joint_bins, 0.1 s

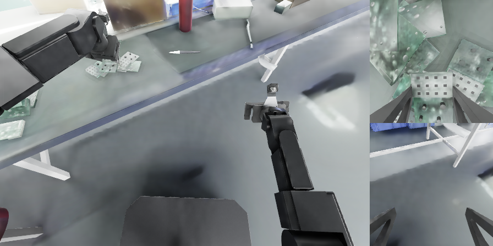R joints -6 8 1 -85 0 -1 35, 607 -269 -82, 83 -10 -55, -2 -99 15, 99. L joints 57 -37 -62 73 59 28 -70, 695 303 36, 34 7 -94, -2 -100 -8, 54. Torso joints 120. Base. Camera 216 26 437, 50 0 -87, 3 -100 2

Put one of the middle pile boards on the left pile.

128 128 128 128 128 128 128 252 128 128 128 128 128 129 124 116 128 128 128 128
